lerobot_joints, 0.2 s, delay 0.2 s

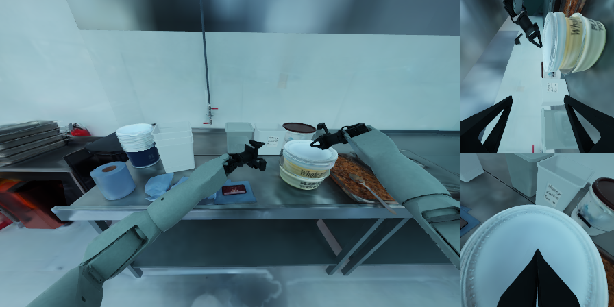R joints -61 -45 30 59 -12 -38 58, 846 -435 258, 67 42 -61, 61 -78 13, 0. L joints 55 28 -55 -89 -30 -9 14, 732 -106 272, 55 -84 0, 0 0 -100, 88. Torso joints -310. Base. Camera 149 60 583, 87 -1 -48, 0 -100 1
{"right_j1.pos": -60.8, "right_j2.pos": -44.5, "right_j3.pos": 30.4, "right_j4.pos": 58.5, "right_j5.pos": -12.1, "right_j6.pos": -38.3, "right_j7.pos": 57.7, "right_grip.pos": 0, "left_j1.pos": 54.8, "left_j2.pos": 27.5, "left_j3.pos": -55.0, "left_j4.pos": -88.8, "left_j5.pos": -30.4, "left_j6.pos": -8.7, "left_j7.pos": 14.0, "left_grip.pos": 98, "t1.pos": -310.0, "forward.pos": 0.0, "left.pos": 0.0, "turn_left.pos": 0.0}

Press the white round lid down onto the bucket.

{"right_j1.pos": -58.9, "right_j2.pos": -44.5, "right_j3.pos": 29.8, "right_j4.pos": 58.5, "right_j5.pos": -12.5, "right_j6.pos": -36.7, "right_j7.pos": 56.2, "right_grip.pos": 0, "left_j1.pos": 54.8, "left_j2.pos": 27.5, "left_j3.pos": -55.0, "left_j4.pos": -88.8, "left_j5.pos": -30.4, "left_j6.pos": -8.8, "left_j7.pos": 14.1, "left_grip.pos": 100, "t1.pos": -310.0, "forward.pos": 0.0, "left.pos": 0.0, "turn_left.pos": 0.0}
